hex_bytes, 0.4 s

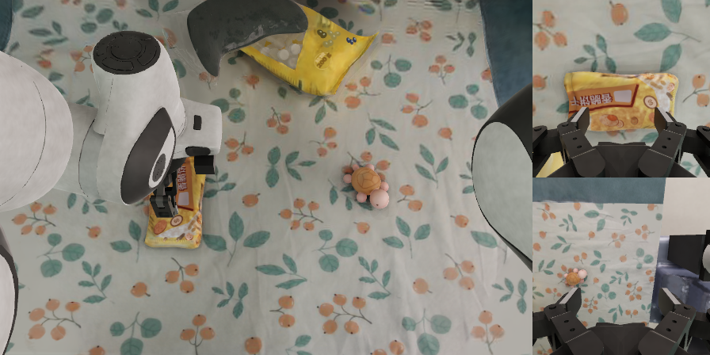R 252 544 239, 0 100 2, 1 2 -100, 85. L -145 806 375, 0 100 -1, 0 -1 -100, 73. Camera 870, 0 90 43, 100 0 0

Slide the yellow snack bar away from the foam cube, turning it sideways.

8008008008008008000037F87DC968800800800242
